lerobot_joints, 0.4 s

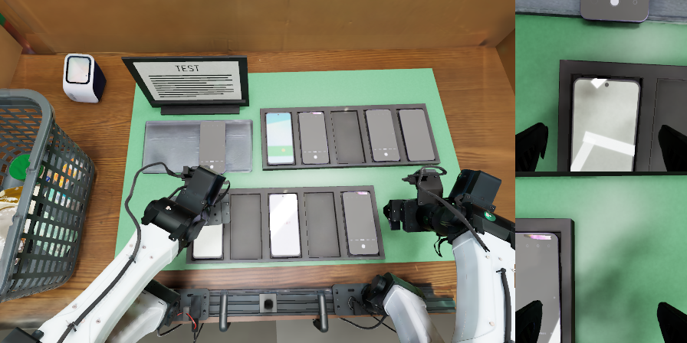R joints -31 62 39 -53 -11 -30, 200 -331 94, 33 1 -94, 0 -100 0, 89. L joints -28 69 40 -44 -11 -30, 226 159 83, 34 3 -94, 3 -100 -2, 88. Camera 66 32 791, 33 -1 -94, -3 -100 0
{"right_j1.pos": -30.6, "right_j2.pos": 62.1, "right_j3.pos": 39.3, "right_j4.pos": -52.7, "right_j5.pos": -10.6, "right_j6.pos": -29.9, "right_grip.pos": 93, "left_j1.pos": -28.3, "left_j2.pos": 69.4, "left_j3.pos": 40.1, "left_j4.pos": -44.4, "left_j5.pos": -10.9, "left_j6.pos": -30.2, "left_grip.pos": 92}

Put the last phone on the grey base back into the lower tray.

{"right_j1.pos": -30.6, "right_j2.pos": 62.1, "right_j3.pos": 39.3, "right_j4.pos": -52.7, "right_j5.pos": -10.6, "right_j6.pos": -29.9, "right_grip.pos": 93, "left_j1.pos": -21.2, "left_j2.pos": 83.6, "left_j3.pos": 51.5, "left_j4.pos": -39.6, "left_j5.pos": -7.4, "left_j6.pos": -22.1, "left_grip.pos": 99}
